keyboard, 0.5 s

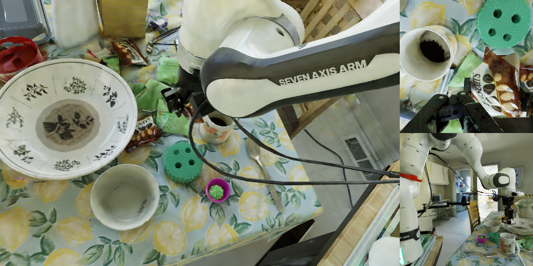R 69 568 359, -2 100 2, -86 -1 -52, 49. Camera 720, 15 88 46, 99 -17 0

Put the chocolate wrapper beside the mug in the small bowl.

> a31 s50 i1 q9 j1 x24
